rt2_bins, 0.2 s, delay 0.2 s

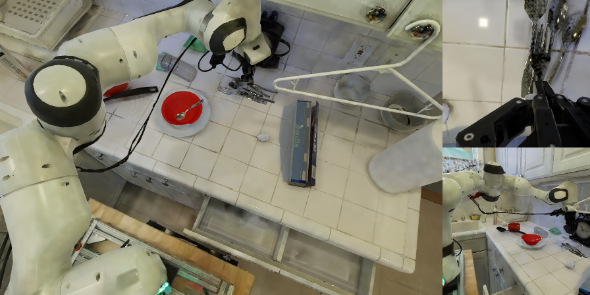R 713 -50 96, 2 -17 -99, 99 12 0, 4. Camera 166 -173 811, 35 15 -93, 40 -92 0

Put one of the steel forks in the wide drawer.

0 100 133 133 123 119 129 254
